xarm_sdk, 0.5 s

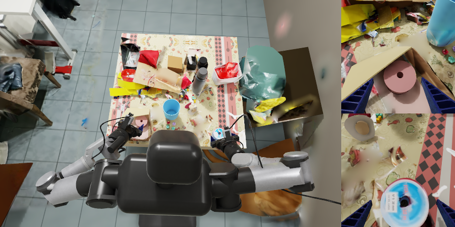R 274 -320 39, 71 22 -67, 29 -96 0, 103. L 319 184 105, 70 -36 -62, -45 -89 0, 79. Camera 13 -11 1206, 31 0 -95, 3 -100 1
right.set_servo_cartesian([273.8, -319.7, 39.0, -179.6, -47.8, 16.8])
right.set_gripper_position(850)
left.set_servo_cartesian([319.0, 184.0, 105.3, -180.0, -51.5, -27.0])
left.set_gripper_position(652)

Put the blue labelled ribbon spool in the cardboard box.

right.set_servo_cartesian([281.4, -318.8, 32.7, -179.7, -48.1, 16.9])
right.set_gripper_position(499)
left.set_servo_cartesian([319.0, 183.9, 105.3, -179.9, -51.5, -27.1])
left.set_gripper_position(644)
